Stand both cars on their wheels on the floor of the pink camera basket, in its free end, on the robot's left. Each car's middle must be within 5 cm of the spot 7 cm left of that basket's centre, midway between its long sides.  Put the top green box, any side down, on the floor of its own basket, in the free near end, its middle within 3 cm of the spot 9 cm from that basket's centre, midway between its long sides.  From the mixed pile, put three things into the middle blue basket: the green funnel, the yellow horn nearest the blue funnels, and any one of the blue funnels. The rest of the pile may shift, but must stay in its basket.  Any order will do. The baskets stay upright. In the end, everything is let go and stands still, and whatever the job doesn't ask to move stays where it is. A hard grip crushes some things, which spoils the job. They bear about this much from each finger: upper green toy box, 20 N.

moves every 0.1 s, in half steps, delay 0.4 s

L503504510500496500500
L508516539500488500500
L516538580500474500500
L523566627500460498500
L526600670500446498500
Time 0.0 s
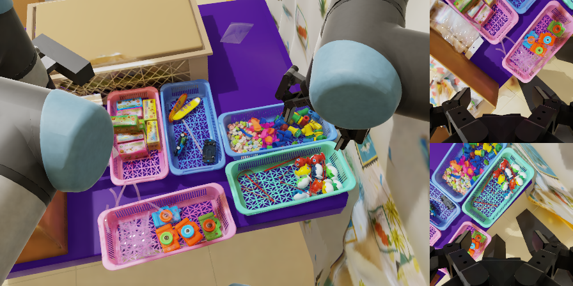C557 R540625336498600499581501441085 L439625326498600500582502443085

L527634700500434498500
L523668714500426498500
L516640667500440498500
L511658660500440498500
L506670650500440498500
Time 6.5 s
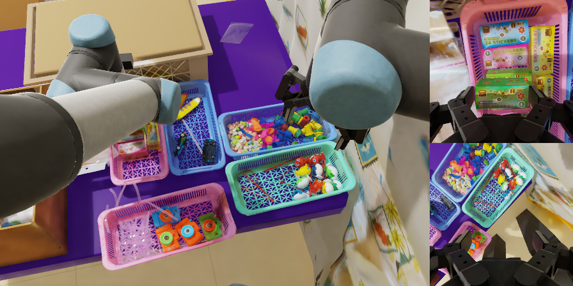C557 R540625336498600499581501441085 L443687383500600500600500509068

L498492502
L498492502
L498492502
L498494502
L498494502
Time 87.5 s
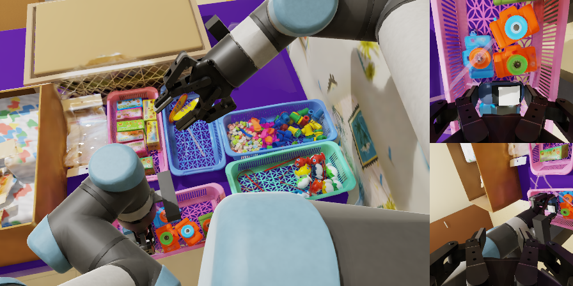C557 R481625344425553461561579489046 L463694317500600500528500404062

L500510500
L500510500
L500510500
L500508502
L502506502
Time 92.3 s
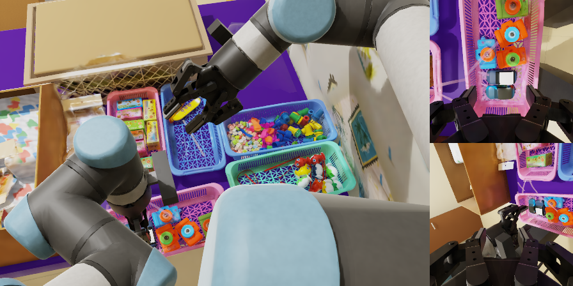C557 R485633347431561461567574496046 L463676317500600500529500404068

R650660578537492434500
R654646581537496434500
R652628579537500436500
R647610572535502437500
R634588565532504443500
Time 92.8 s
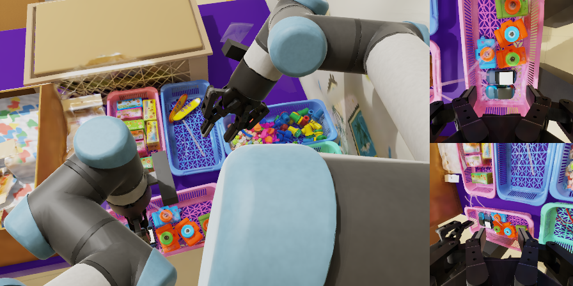C557 R503656356455583469585551514046 L463676317500600500529500404068

R619570553529506451500
R596552542524506460500
R571536528517506470500
R546524517510504481500
R527516507505502488500
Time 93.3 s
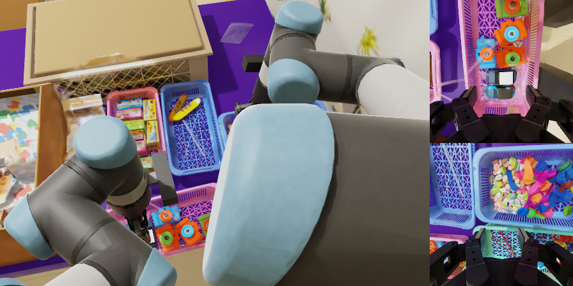C557 R525674368486598486596517521046 L463677317500600500529500404068

R514510501
R506508499
R502508496
R500506496
R500506496
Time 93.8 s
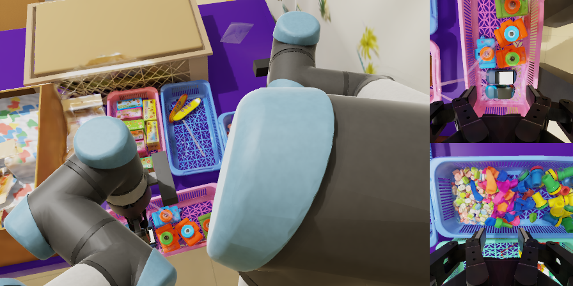C557 R535679372500600496598501520046 L463677317500600500529500404068

R500504496
hold
hold
hold
hold
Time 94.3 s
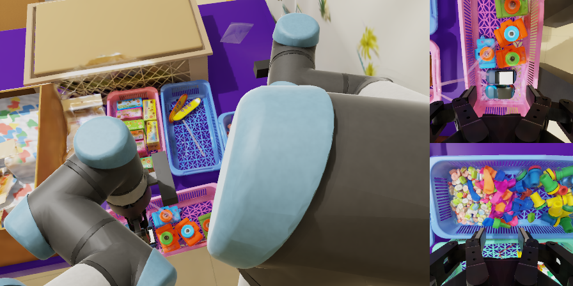C557 R536680372501600496598500520046 L463677317500600500529500404068

hold
R500506502
R500514504
R500522504
R498528504
R498530504
R498530504
R498528502
R498524502
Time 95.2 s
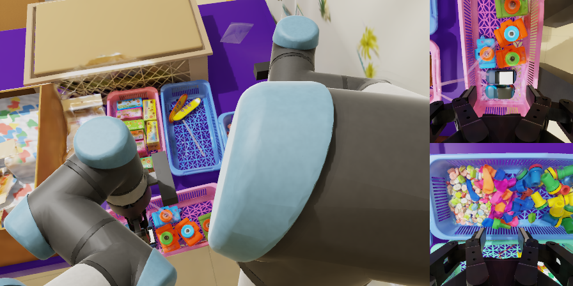C557 R536682372501600496598500520046 L463677317500600500529500404068

R498522500
R498520500
R498518500
R498518500
R498516500
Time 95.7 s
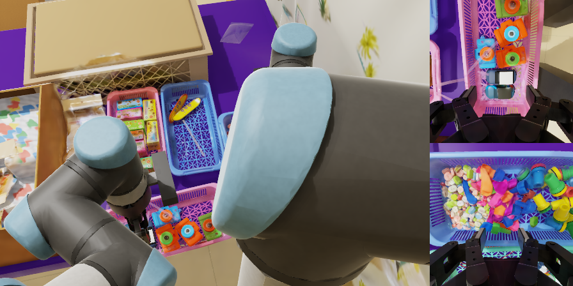C557 R536686373501600496598500520046 L463677317500600500529500404068

R498514500
R498512500
R498512500
R498510500
R498510500
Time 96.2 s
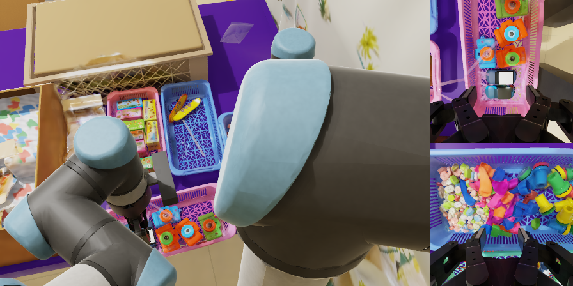C557 R536688373501600496598500520046 L463677317500600500529500404068

R498510500
R498510500
R498508500
R498508500
R498508500
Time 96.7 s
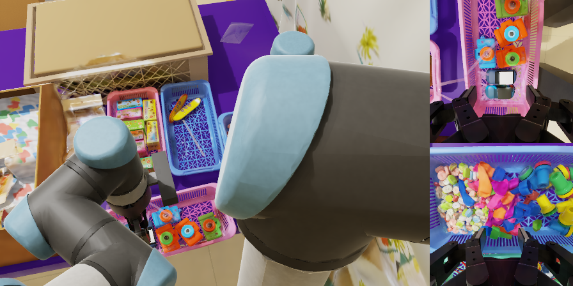C557 R536690373501600496598500520046 L463677317500600500529500404068

R498508500
R498510500
R498508500
R498506500
R498504500
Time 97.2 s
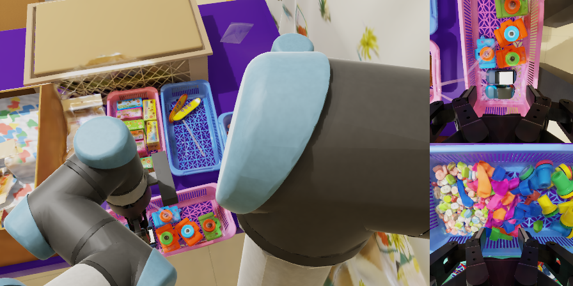C557 R536691373501600496598500520046 L463677317500600500529500404068

hold
hold
hold
hold
hold
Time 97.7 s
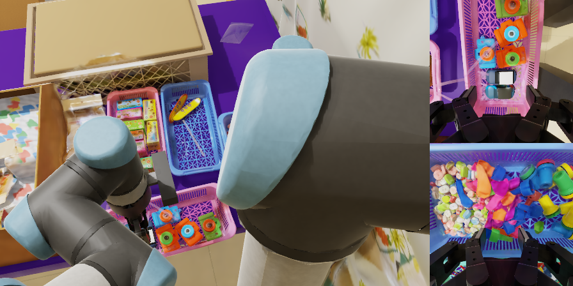C557 R536692372501600496598500520046 L463677317500600500529500404068

R498500500500500500470
R500500500500500500470
R500500500500500500470
hold
R500500500500500500478
R500500500500500500485
R500500500500500500485
R500500500500500500485
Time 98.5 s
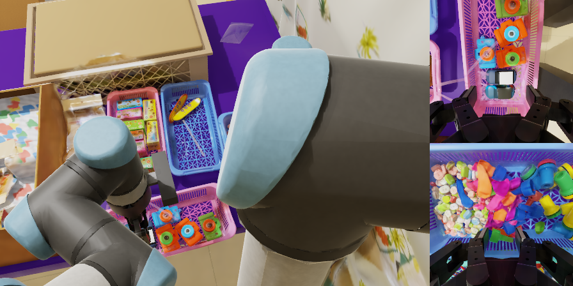C557 R535693372501600496598500520035 L463677317500600500529500404068

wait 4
R498470502
R496438502
R482412502
R470394501
R472414501
R480436502
R488460503
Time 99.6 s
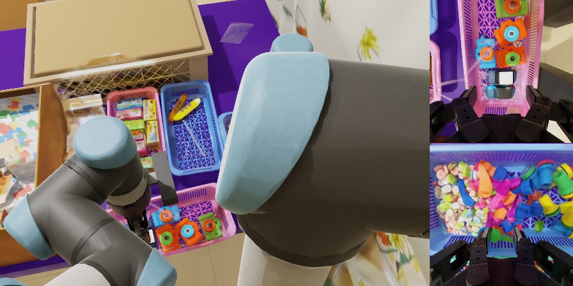C557 R535690372501600495598500520031 L463677317500600500529500404068

R494478503
R498486504
R500490504
R500492502
R500496502
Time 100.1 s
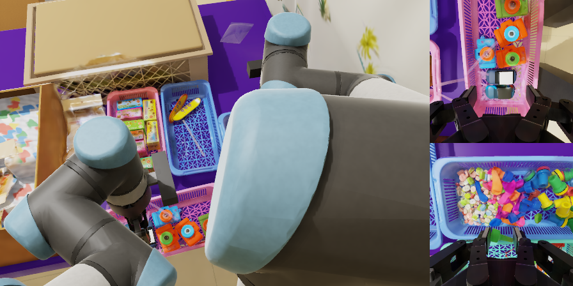C557 R532679372501600495598500520031 L463677317500600500529500404068

hold
hold
hold
hold
R476502501
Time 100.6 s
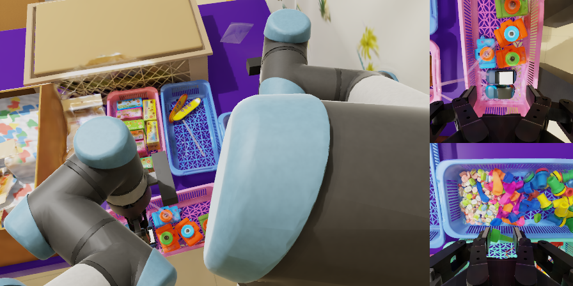C557 R532678372501600496598500520031 L463677317500600500529500404068

R413506501502500500490
R333510496504500500490
R263516481506500501490
R295514480
R285516465506500503490
R321514463
R370512470
R416508479
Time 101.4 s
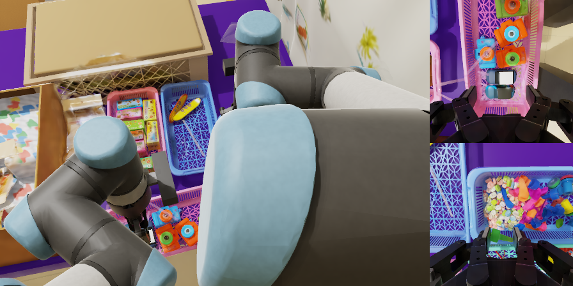C557 R515679372501600497598499520031 L463677317500600500529500404068

R455506487
R479506494
R490504497
R496504500
hold
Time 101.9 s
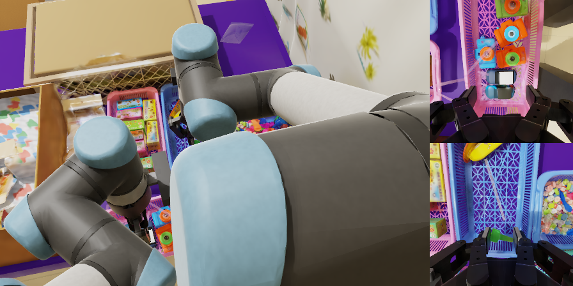C557 R491680368500600500598500520031 L463677317500600500529500404068

hold
hold
R502526502
R502574502
R502598500
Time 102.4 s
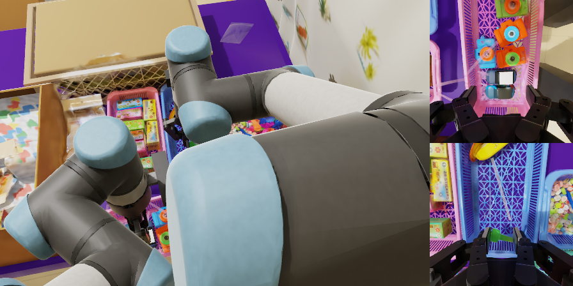C557 R489680367500600500598500520031 L463677317500600500529500404068

R502588498
R502564496
R503538494
R503520494
R502508496
hold
